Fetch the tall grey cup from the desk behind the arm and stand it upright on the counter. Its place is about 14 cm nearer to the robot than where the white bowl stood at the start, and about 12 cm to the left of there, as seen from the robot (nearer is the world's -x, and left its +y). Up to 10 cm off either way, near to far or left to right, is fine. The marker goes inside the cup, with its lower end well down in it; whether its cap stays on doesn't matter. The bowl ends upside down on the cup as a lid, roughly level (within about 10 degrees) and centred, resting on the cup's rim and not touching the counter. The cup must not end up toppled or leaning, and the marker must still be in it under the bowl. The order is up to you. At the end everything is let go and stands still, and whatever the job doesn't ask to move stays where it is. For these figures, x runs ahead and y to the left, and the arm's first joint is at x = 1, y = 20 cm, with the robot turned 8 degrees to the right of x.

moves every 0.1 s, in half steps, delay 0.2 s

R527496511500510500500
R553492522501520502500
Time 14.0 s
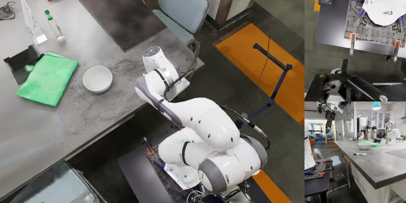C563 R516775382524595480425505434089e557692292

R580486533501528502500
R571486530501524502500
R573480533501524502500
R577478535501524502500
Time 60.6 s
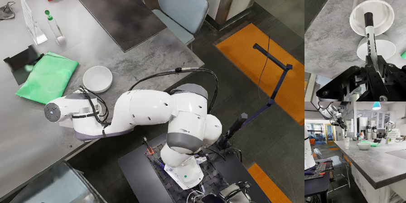C563 R420770388513581557402502520015e523678325

R497576499
R497566499498496504490
R497558499498496504490
R498552501499496506490
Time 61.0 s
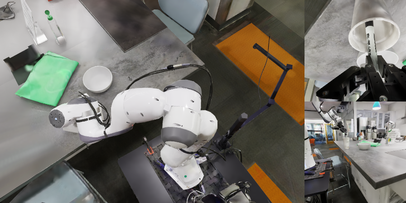C563 R420780388513581557402502519015e519678328

R498544501499498506490
R500538500499498506490
R499532498499496506490
R499530498499496506490
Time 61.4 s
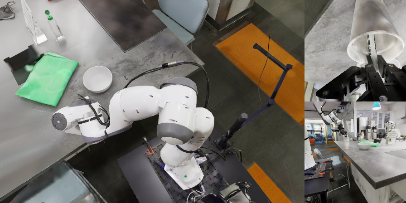C563 R420788388513581557402502519015e516678331

R501530497498496504490
R501530497
R501526497498498504490
R499520498497498507490
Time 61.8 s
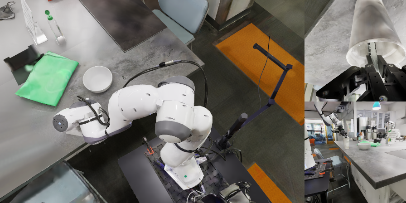C563 R420791388513581557402502519015e515679333

R500514500497496507490
R500510500499496506490
R502510499
R503510498
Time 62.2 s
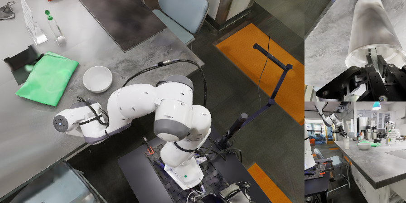C563 R419793388513581557402502519015e514679334

R503508498
R504502499499498503515
R504496499501500502515
R503492501501500502515
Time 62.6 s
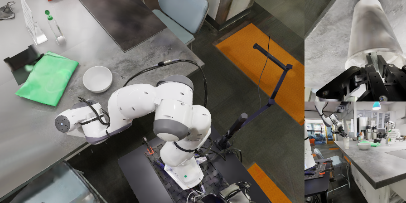C563 R419794388511582556402500518015e514679334

R503492501500500500508
R503494501
hold
hold
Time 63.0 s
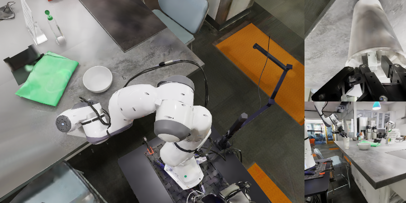C563 R419794388510582557402500518031e514679333

hold
hold
hold
hold
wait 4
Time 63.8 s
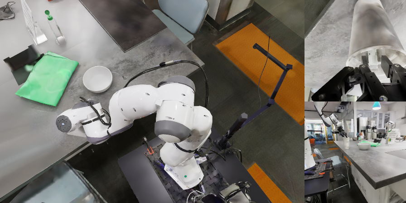C563 R420793388510582557402500518031e515679333

hold
hold
hold
R493454497
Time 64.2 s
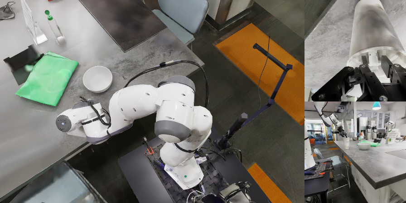C563 R420794388510582556402500518031e515679333

R487408494502502499500
R478406524508506494500
R475420553515510490500
R473452571516512487500
R475480563514510488500
